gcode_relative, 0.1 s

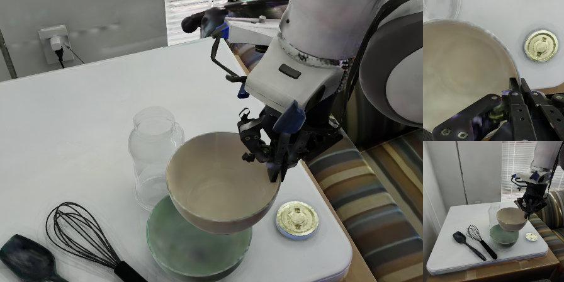R 518 89 163, 9 9 -99, -70 -70 -12, 6. Camera 329 478 683, 41 -54 -74, -80 -61 0

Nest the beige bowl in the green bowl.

G91 G1 X1.1 Y6.5 Z-0.6 A0.0 B0.0 C0.0 S0.0
